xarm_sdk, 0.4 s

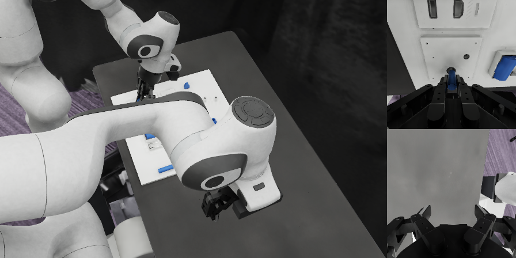R 326 -255 307, -3 -2 -100, -100 -2 3, 85. L 292 327 58, -38 -4 -92, -4 -100 6, 15. Camera 86 -585 1140, 24 54 -80, 91 -41 0
right.set_servo_cartesian([326.2, -254.9, 307.1, 178.3, -0.8, -88.9])
right.set_gripper_position(849)
left.set_servo_cartesian([291.8, 327.2, 58.1, 176.5, 22.3, -3.5])
left.set_gripper_position(151)

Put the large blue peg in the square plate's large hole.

left.set_servo_cartesian([298.7, 329.2, 50.0, 177.0, 21.3, -3.0])
left.set_gripper_position(0)
